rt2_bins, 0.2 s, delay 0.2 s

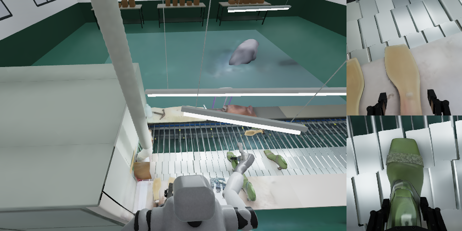R 514 -493 69, 42 -5 -91, -10 -99 1, 49. L 240 111 97, 69 -14 -71, -23 -97 -3, 65. Camera -95 79 1362, 68 0 -74, -2 -100 -2

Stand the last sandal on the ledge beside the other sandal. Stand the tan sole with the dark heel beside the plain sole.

0 126 111 130 127 129 125 214 128 128 128 128 128 128 21
